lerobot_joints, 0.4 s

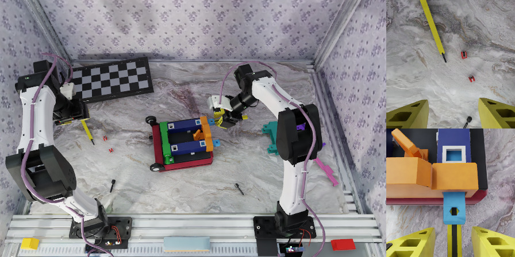R joints 15 118 94 -62 -39 -83, 364 -96 102, -11 61 -78, 99 17 0, 32. L joints 16 92 89 -75 5 3, 315 386 190, 21 -2 -98, 24 -97 7, 42. Camera -170 -2 953, 50 0 -86, 0 -100 0
{"right_j1.pos": 15.5, "right_j2.pos": 117.8, "right_j3.pos": 94.3, "right_j4.pos": -62.2, "right_j5.pos": -38.6, "right_j6.pos": -82.7, "right_grip.pos": 34, "left_j1.pos": 15.9, "left_j2.pos": 92.2, "left_j3.pos": 88.9, "left_j4.pos": -75.0, "left_j5.pos": 4.9, "left_j6.pos": 2.6, "left_grip.pos": 45}

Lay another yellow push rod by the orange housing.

{"right_j1.pos": 11.1, "right_j2.pos": 108.2, "right_j3.pos": 95.4, "right_j4.pos": -71.0, "right_j5.pos": -34.7, "right_j6.pos": -74.9, "right_grip.pos": 35, "left_j1.pos": 17.5, "left_j2.pos": 119.1, "left_j3.pos": 105.8, "left_j4.pos": -74.0, "left_j5.pos": 1.6, "left_j6.pos": -9.0, "left_grip.pos": 45}
